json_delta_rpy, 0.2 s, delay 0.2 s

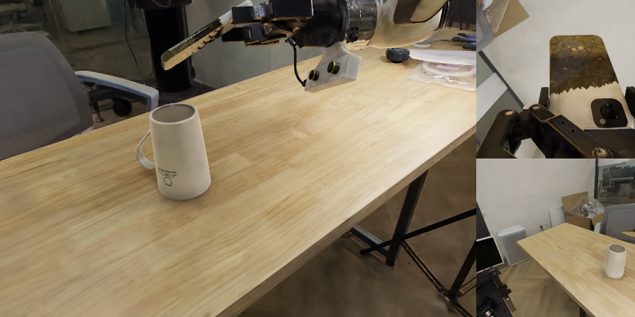R 595 -132 223, 46 89 6, -79 38 48, 76. Camera 209 195 332, 63 -54 -56, -68 -74 -5

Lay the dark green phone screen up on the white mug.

{"arm": {"position": {"x": 0.9, "y": 16.4, "z": 0.8}, "rotation": {"roll": -2.1, "pitch": -4.4, "yaw": 3.3}, "grip": 0.42}}
